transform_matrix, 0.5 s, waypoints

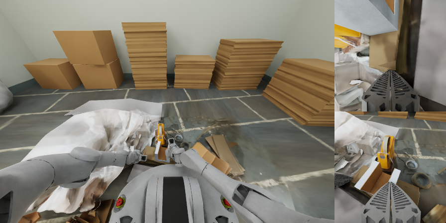R 525 14 174, 60 16 -79, 26 -97 0, 0. L 532 266 50, 49 -7 -87, -86 12 -50, 0. Base. Camera 44 25 976, 78 0 -63, 0 -100 0
right matrix: 0.759 0.262 0.596 0.525 0.205 -0.965 0.163 0.014 0.618 -0.002 -0.786 0.174; gripper: 0.000
left matrix: -0.139 -0.858 0.494 0.532 -0.990 0.120 -0.069 0.266 0.000 -0.499 -0.867 0.050; gripper: 0.000
base: 0.000 0.000 0.000

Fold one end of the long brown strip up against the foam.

right matrix: 0.761 0.262 0.593 0.524 0.207 -0.965 0.161 0.013 0.614 0.000 -0.789 0.172
left matrix: -0.140 -0.856 0.497 0.532 -0.990 0.122 -0.070 0.265 -0.001 -0.502 -0.865 0.052
